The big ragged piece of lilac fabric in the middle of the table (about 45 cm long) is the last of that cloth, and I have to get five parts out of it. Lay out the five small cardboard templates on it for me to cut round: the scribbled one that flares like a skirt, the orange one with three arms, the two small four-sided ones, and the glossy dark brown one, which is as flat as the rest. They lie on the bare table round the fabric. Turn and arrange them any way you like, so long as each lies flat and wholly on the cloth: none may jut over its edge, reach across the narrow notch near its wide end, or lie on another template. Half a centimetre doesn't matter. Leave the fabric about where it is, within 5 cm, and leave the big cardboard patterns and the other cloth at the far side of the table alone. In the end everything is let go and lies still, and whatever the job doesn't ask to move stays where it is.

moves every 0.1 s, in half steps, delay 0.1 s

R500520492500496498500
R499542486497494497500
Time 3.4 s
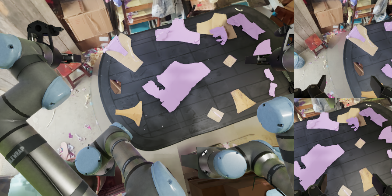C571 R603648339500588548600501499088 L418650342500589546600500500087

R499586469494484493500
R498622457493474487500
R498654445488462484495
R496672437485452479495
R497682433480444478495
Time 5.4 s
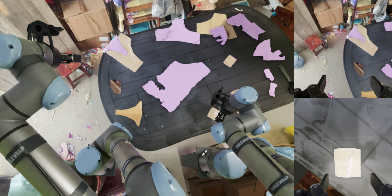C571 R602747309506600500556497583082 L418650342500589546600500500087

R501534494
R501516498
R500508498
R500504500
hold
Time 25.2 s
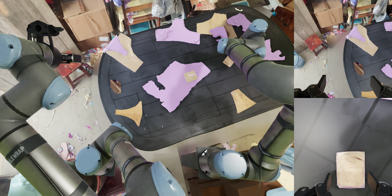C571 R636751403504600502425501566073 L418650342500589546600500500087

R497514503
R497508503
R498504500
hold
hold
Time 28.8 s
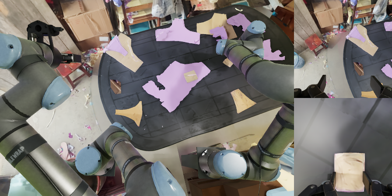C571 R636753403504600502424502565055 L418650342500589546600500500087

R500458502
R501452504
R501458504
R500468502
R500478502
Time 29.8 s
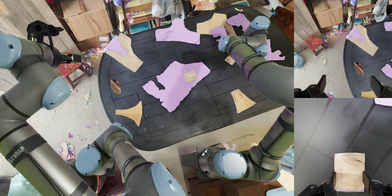C571 R636746403504600502424502565055 L418650342500589546600500500087

hold
hold
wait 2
R488488494500494500490
R475474489500488500490
R437468478500468500490
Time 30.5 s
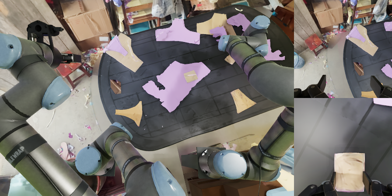C571 R635745404504600503423501564055 L418650342500589546600500500087

R402468465498448499490
R376474459498426499490
R360480453498408499490
R355488451498396499490
R353492450498388499490
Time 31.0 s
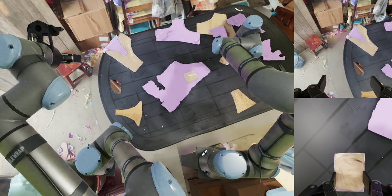C571 R619740399503600503406502535055 L418650342500589546600500500087

R351500450497386497490
R349504449497384497490
R349522449497392497490
R349538449495398497490
R379562458496420499490
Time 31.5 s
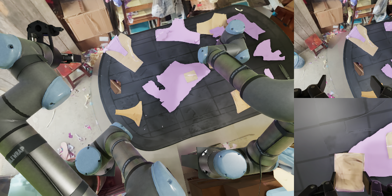C571 R598740392503600504402503483055 L418650342500589546600500500087

R408578468498442499490
R444576478498464500490
R468570485498480500490
R483550490498490500517
R492532494498496500517
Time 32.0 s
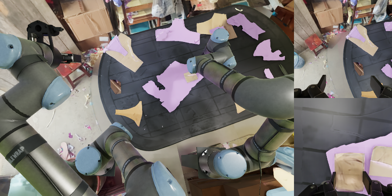C571 R585751388502600503411503454055 L418650342500589546600500500087

R497520495500498500517
R499512496500498500517
R501508496500500498514
R501508496
R501506498
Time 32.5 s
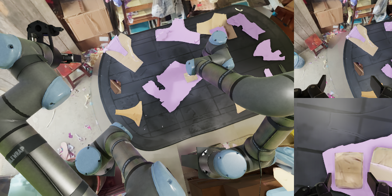C571 R584752388502600504411503454072 L418650342500589546600500500087

R501504498
hold
hold
hold
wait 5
R502474500500500502514
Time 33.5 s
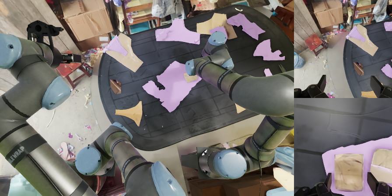C571 R584753387503600503411504454072 L418650342500589546600500500087

R503450497500500502514
R535422473500500500514
R564400450500500498514
R604412418500500498506
R636432388499502496500
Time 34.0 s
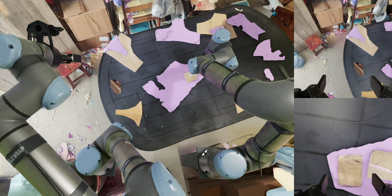C571 R589744384503600503411504454086 L418650342500589546600500500087

R657460371499502496500
R669482360497502495500
R676500354497502495500
R678512354497502495500
R672528357
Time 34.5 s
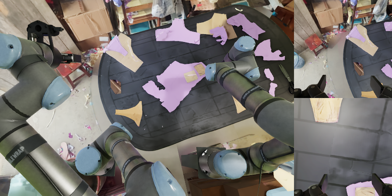C571 R613739364505600501411505454086 L418650342500589546600500500087

R667542361
R630558390
R596570418
R558558450
R532544470
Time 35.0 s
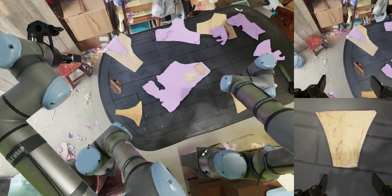C571 R634747347506600501411506455086 L418650342500589546600500500087

R517526484
R508514492
R505506497
R503504497
hold
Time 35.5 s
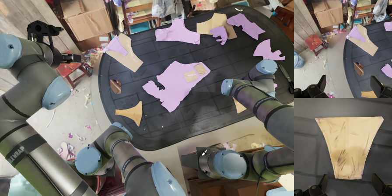C571 R636750345506600501411506455086 L418650342500589546600500500087

hold
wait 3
R500508502
R501520504
R501526504
R501528504
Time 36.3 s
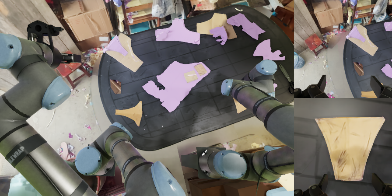C571 R636752345506600501411506455086 L418650342500589546600500500087

R501524504
R500520502
R500512502
R500508500
hold
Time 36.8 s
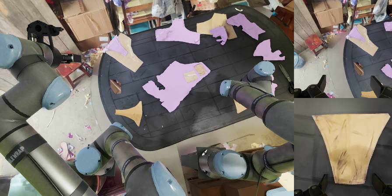C571 R636754346506600501411506455086 L418650342500589546600500500087

hold
hold
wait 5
R500500500500502500476
R500500500500502500476
R500500500500502500476
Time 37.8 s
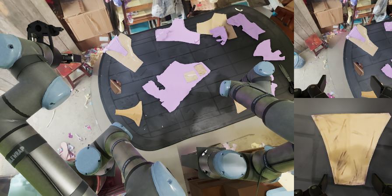C571 R636755346506600501411506455086 L418650342500589546600500500087

hold
R500500500500500500486
R500500500500500500495
R500500500500500500495
R500500500500500500495
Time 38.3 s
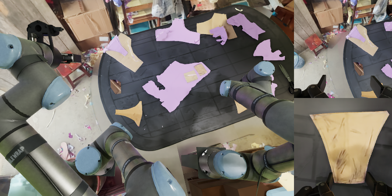C571 R636755346506600501411506456068 L418650342500589546600500500087

hold
R500486500
R500472500
R500456500
R500446502
R500454502
R500468502
R500480502
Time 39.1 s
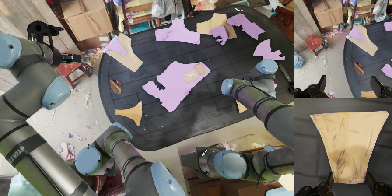C571 R636749345506600500411506456068 L418650342500589546600500500087

R501488504
R501492504
R501494504
R500496502
hold
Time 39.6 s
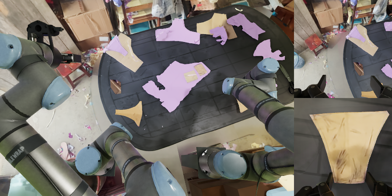C571 R636748345506600501411506456068 L418650342500589546600500500087

hold
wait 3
R484490510500502500490
R467476518500506500490
R422470543500516500490
R384468566502524501490
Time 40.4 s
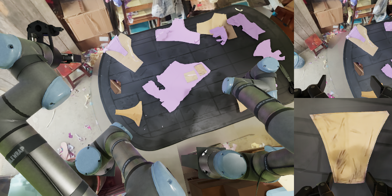C571 R634746347506600501410506457067 L418650342500589546600500500087

R349472584502536501490
R329478595502546501490
R316484600503554503490
R310490602503560503490
R309492604503564503490
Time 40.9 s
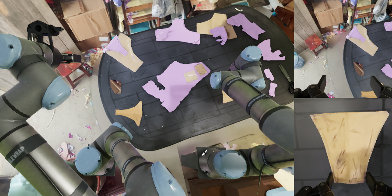C571 R610742361505600501403506478067 L418650342500589546600500500087

R309496604503568505490
R309498604503568505490
R309502604503568505490
R306506603503566505490
R306510603503564505490
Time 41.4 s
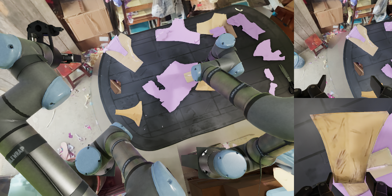C571 R582741377503600502401503513067 L418650342500589546600500500087

R306524603503558503490
R308538602501552504490
R341560584501540504490
R374578566500528502490
R415576542500518502490
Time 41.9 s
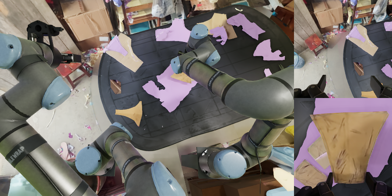C571 R557745390502600502407501538067 L418650342500589546600500500087

R449568526500510502490
R472548513500504500518
R485530506500502500518
R492518502500500500518
R494510501500500500518
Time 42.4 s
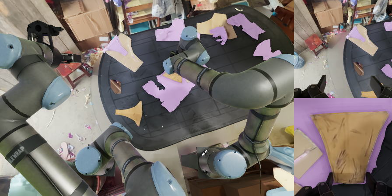C571 R550754395501600502410500543069 L418650342500589546600500500087

R496506501500500500514
R498504500
R498504500
hold
hold
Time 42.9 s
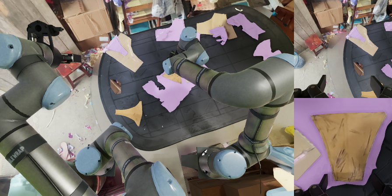C571 R549755395501600502410500543085 L418650342500589546600500500087

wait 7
R500476500 L509518494500504502500
R501454498 L518536488500510502500
R513410493 L535574475500526508500
R524370488 L552606465499540513500
R559352472 L564632456498556517467
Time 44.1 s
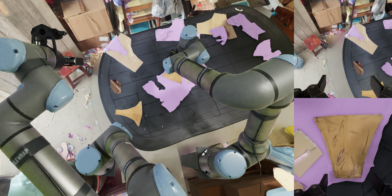C571 R549748394501600502410500543085 L421656340501589546600502494087

R591346458 L571648451497568521467
R624362442 L574654448496580526467
R650380428 L574654448492588527490
R668402418 L574654448488594529480
R679416413 L572652448486598530494
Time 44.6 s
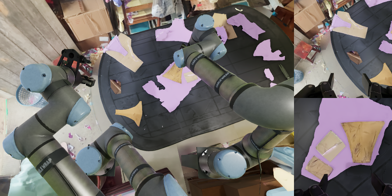C571 R563729388501600503410500543085 L430676333507590543591512461057

R686430409 L570650449483598531500
R690438407 L568650449479600532500
R692444406 L568650449475598533500
R692448406 L566652450472598531500
R688452407 L564656450470594532500
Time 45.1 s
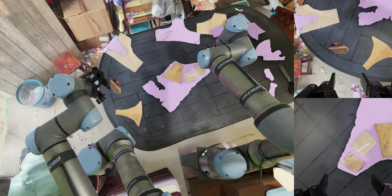C571 R594717374501600503410500543085 L442701325510596527553518417054

R684456408 L562660451468592530500
R656464421 L560666451468586530500
R630470433 L557672454466580529500
R588480453 L548680460469568526500
R554488469 L541686464472558521500
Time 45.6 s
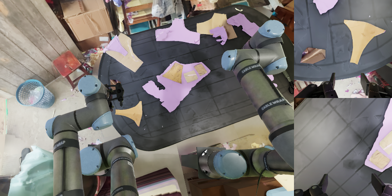C571 R618711363501600503410500543085 L451725318503600507509507401054

R529494483 L529666473481540515500
R514498491 L520644479488526509500
R507500494 L511600487493514506500
L506564490497508503500
R496502501 L503536495
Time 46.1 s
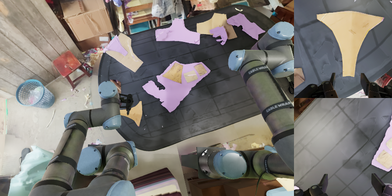C571 R622710361501600502410500543085 L454746316497600499493499400054

R494502501 L501518498
R495502503 L501508498
R495502503 L501504498
R497502503
hold
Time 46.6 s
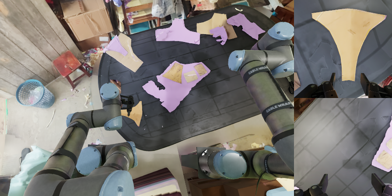C571 R622710361501600502410500543085 L454749315497600499492499400054

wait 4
L500510498
L500522498
L499528496498500499500
L499532496
L500526498
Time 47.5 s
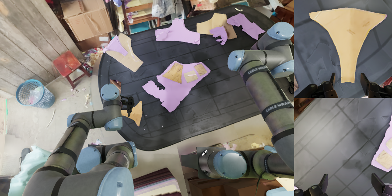C571 R622710361501600502410500543085 L454752314497600498491498400054

L500522498
L500514500
L500508500
L500504500
hold
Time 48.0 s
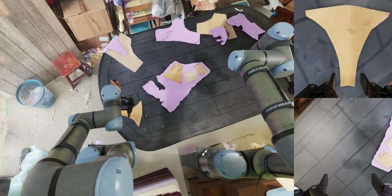C571 R622710361501600502410500543085 L454754314497600498491497400054

hold
hold
hold
hold
hold
hold
L500502500
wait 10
L500500500500500500469
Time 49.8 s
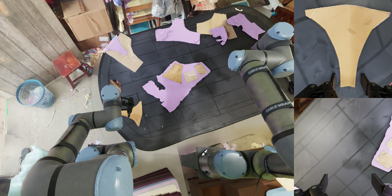C571 R622710361501600502410500543085 L454754314497600498491497400054

L500500500500500500469
L500500500500500500469
hold
L500500500500500500482
L500500500500500500493
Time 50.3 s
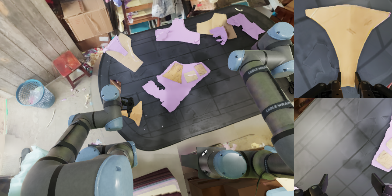C571 R622710361501600502410500543085 L454754314497600498491498400030

L500500500500500500493
L500500500500500500493
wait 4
L500490500
L500480500
L500470500
L500460502
L500454502
L500458502
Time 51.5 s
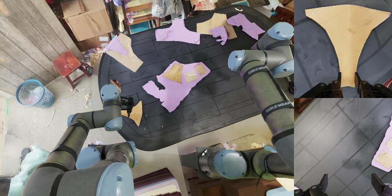C571 R622710361501600502410500543085 L454751314497600498491497400030

L500468502
L499480502
L499488502
L499494502
L499496502
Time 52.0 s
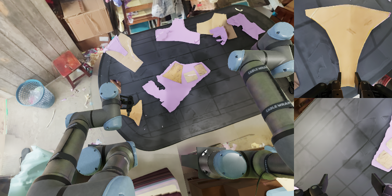C571 R622710361501600502410500543085 L454747314497600498491497400030

L499496502
L500498502
L500498502
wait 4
L515488511
L531474519500502500490
L573468549500510498490
L611466573500518498490
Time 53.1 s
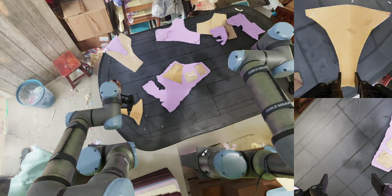C571 R622710361501600502410500543085 L457745316497600498490498401030

L645472594500526498490
L667478609500534498490
L681484614501540498490
L688488619501544496490
L690492620501548496490
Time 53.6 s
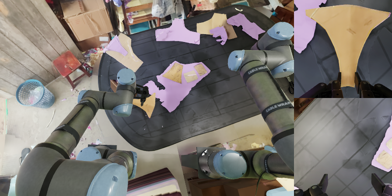C571 R622710361501600502410500543085 L479741331498600499474498403030

L693496622501550496490
L693502622501550496490
L693508622501548496490
L690522620501544498490
L688536619501540498490
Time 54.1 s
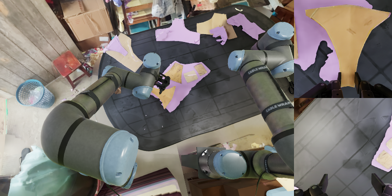C571 R622710361501600502410500543085 L508740350500600500451500413030

L654560596501530498490
L620578575501522498490
L579578547500514500490
L546568528500508500490
L524548515500504500517
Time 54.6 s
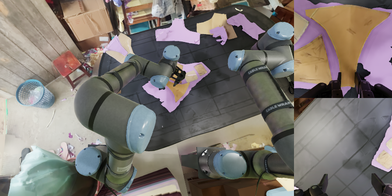C571 R622710361501600502410500543085 L527749362501600500440501420030

L512530507500502500517
L505518503500502500517
L502510501500502500517
L500506500500500500510
L500504500
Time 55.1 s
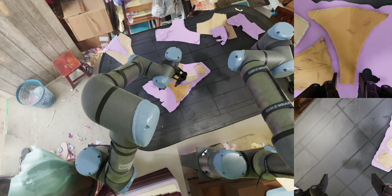C571 R622710361501600502410500543085 L529753363501600500439501421047

hold
hold
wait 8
L498478500500502500533
L494456501500504500533
L461428499500512500533
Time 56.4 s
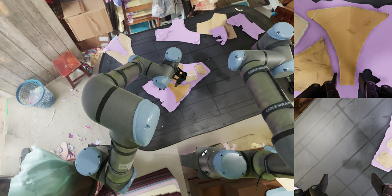C571 R622710361501600502410500543085 L528753363501600500439500420047

L428406500500520500533
L385414498500532500520
L349430494500542500506
L326454493500552500500
L313470492500558500500
